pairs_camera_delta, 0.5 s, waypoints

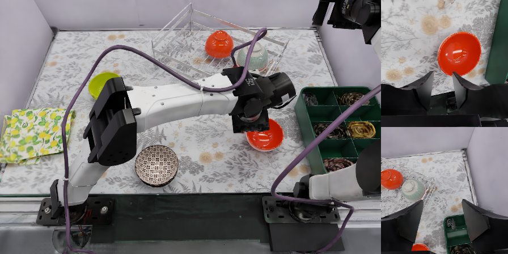R 357 -281 616, 11 -55 83, 99 10 -6, 74. L 168 2 688, 23 7 97, 97 -10 -22, 37. Camera 706, 0 -50 -87

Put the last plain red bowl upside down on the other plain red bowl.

R: position x=+2 y=-3 z=+3 rotation rx=-0.1 ry=+0.2 rz=+0.0 grip=+1 | L: position x=-5 y=+6 z=+1 rotation rx=-0.1 ry=-1.6 rz=+0.9 grip=+1
